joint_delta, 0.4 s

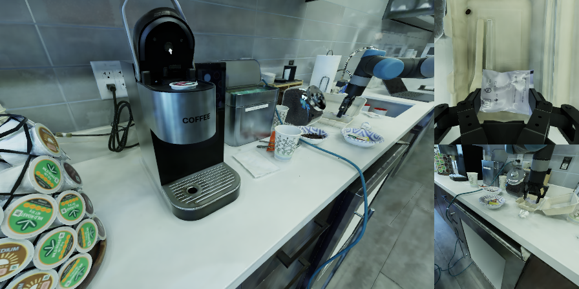R joints -222 -39 51 -107 -84 -51, 724 -442 56, 14 2 -99, 15 -99 0, 61. Camera 364 613 353, 72 -50 -48, -57 -82 0

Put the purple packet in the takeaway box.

R499509515476500498481
